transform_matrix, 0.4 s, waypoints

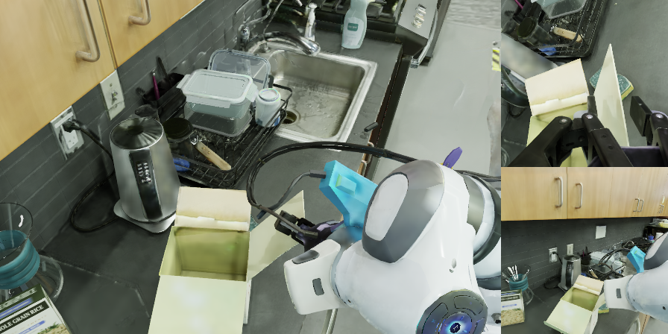R 324 104 263, 54 -62 -57, -81 -21 -54, 40. Camera 241 528 801, 26 -67 -69, -93 -36 0
matrix: -0.217 -0.813 0.540 0.324 -0.756 -0.210 -0.620 0.104 0.617 -0.543 -0.569 0.263; gripper: 0.040

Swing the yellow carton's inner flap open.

matrix: -0.217 -0.811 0.543 0.328 -0.750 -0.218 -0.625 0.104 0.625 -0.543 -0.561 0.265
